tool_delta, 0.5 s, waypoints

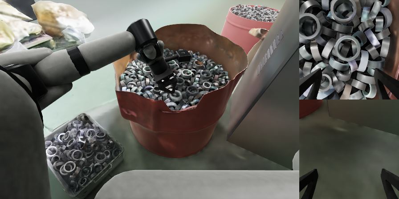R 532 768 129, 14 37 92, 99 -5 -12, 89. L 76 376 441, 44 89 10, 23 0 -97, 74. Base. Camera 851, 0 72 69, 100 0 0

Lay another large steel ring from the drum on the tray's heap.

R500500500 L506499570500500502501 B500500500
